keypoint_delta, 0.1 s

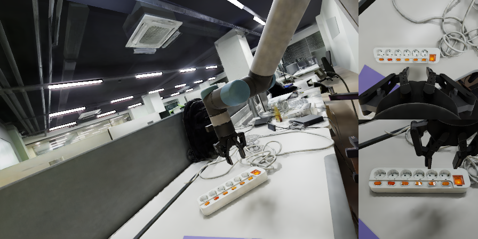R 142 261 566, 0 100 -1, 98 0 22, 51. Camera 407, -2 5 100, 92 38 0

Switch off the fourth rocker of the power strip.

R500471500467500494533500509
